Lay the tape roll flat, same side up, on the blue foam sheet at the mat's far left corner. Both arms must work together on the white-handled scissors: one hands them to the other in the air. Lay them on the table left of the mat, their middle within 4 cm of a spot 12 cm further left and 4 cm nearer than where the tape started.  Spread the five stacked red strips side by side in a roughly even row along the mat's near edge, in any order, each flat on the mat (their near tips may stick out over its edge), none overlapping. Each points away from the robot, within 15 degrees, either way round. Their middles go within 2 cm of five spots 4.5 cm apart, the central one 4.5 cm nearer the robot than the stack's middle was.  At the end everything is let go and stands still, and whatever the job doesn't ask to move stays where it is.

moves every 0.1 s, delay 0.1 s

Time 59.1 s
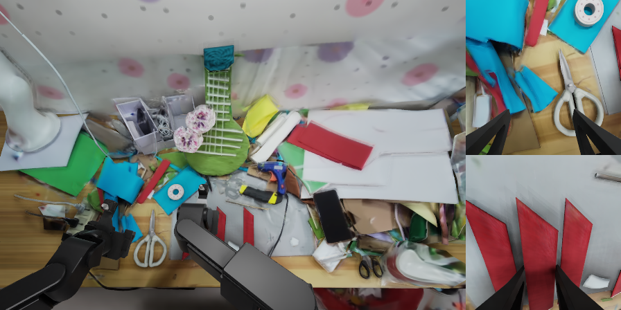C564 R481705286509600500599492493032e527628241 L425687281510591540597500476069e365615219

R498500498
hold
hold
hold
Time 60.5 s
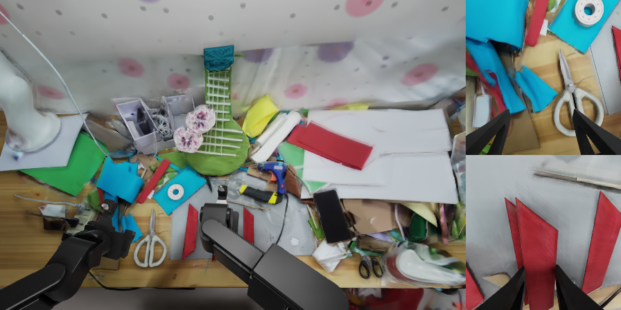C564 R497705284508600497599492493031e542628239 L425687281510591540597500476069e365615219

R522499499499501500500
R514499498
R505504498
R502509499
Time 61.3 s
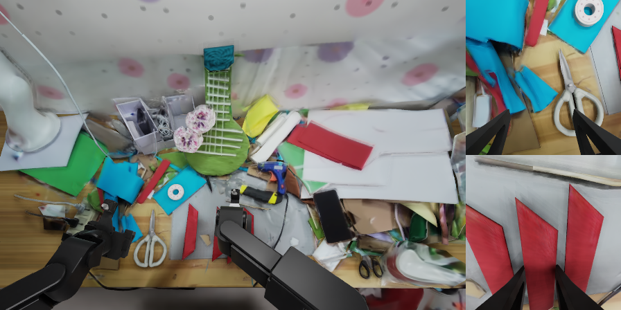C564 R504709283506600496600493493035e548629238 L425687281510591540597500476069e365615219

R500498503500500499505
R499498503
R499498503
R499498503
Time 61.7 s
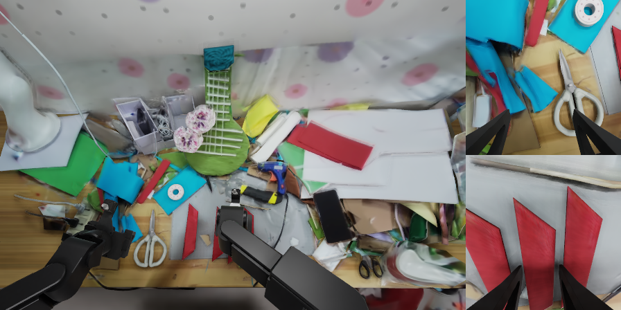C564 R505709283506600495599493492040e548629238 L425687281510591540597500476069e365615219

R499494501
R499489501
R497487501
R494485504
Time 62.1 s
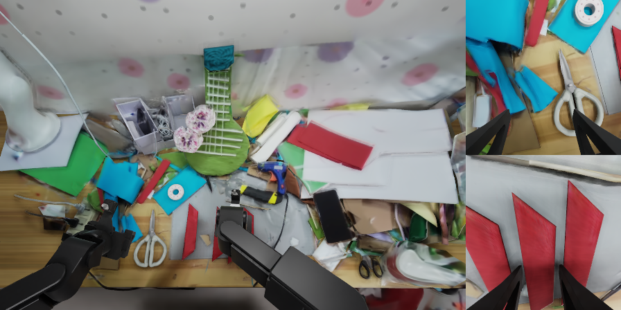C564 R504708282507600494599493492040e547628238 L425687281510591540597500476069e365615219

R483483507503499499500
R472483507503498499500
R459487507503496500507
R459490509503497500507
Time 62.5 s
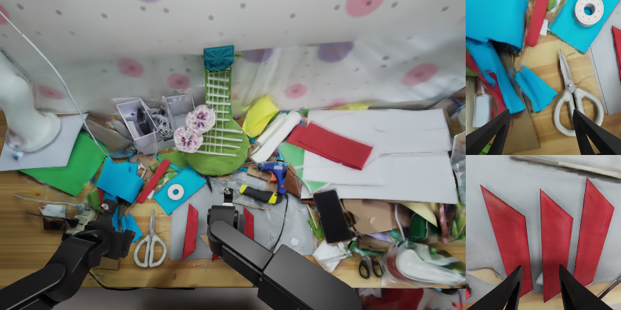C564 R494705282506600495600493494042e542627240 L425687281510591540597500476069e365615219

R469494509503498499505
R473495511503499498500
R475495511503500498500
R476494510503499499500
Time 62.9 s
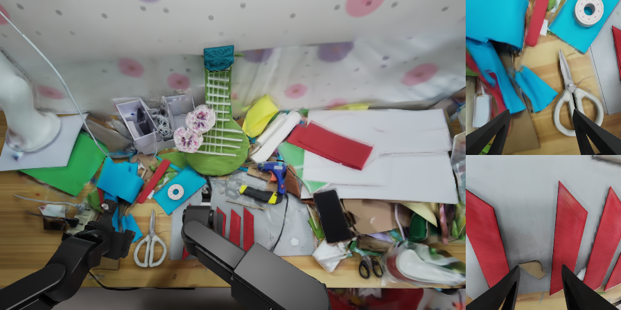C564 R481705283506600496600493496046e530627241 L425687281510591540597500476069e365615219

R482493509503499499500
R489495510503500498500
R491496510503500499500
R492496509
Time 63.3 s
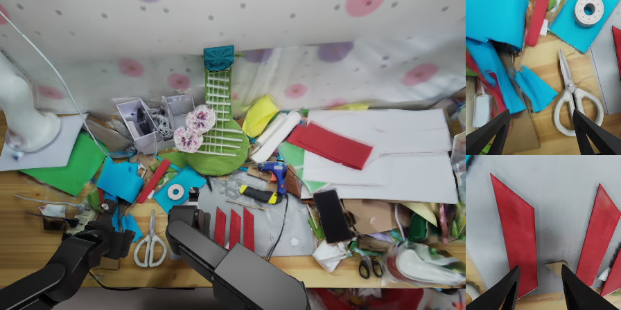C564 R474705284506600497600494497046e522627241 L425687281510591540597500476069e365615219

R494496508
R494496507
R493497506
R495497506
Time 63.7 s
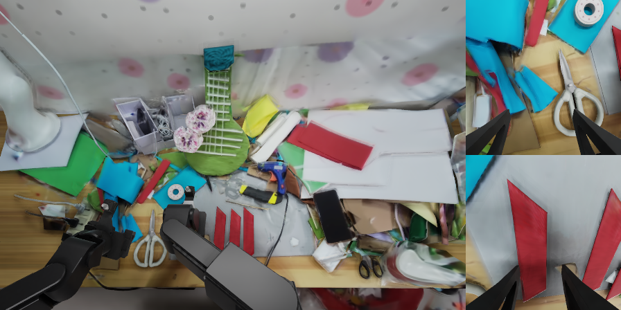C564 R471705285506600498600494497046e518627241 L425687281510591540597500476069e365615219

R496498505
R497500505
R498500504
R498497504
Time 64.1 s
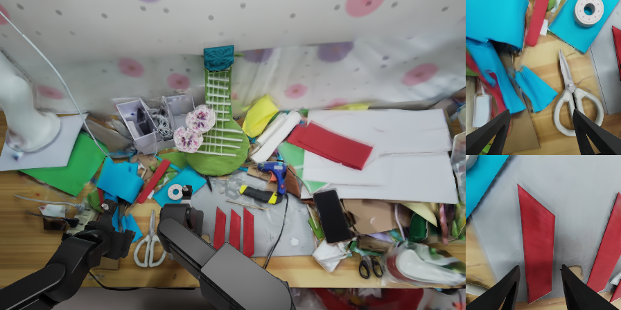C564 R470706286506600499600494497046e516627240 L425687281510591540597500476069e365615219

R500497504
R500497504
R500497504
R500497504
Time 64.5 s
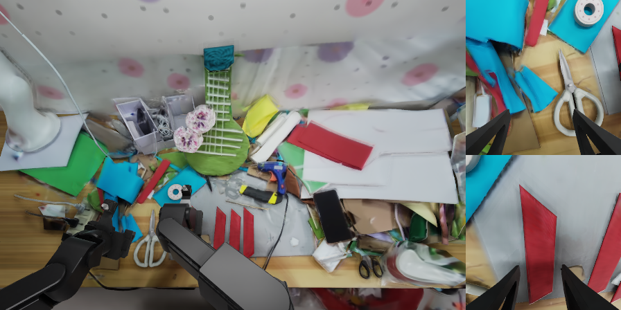C564 R470706286507600499600493497046e516627240 L425687281510591540597500476069e365615219

R500498502
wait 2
R500502500
R500506500
R500506499
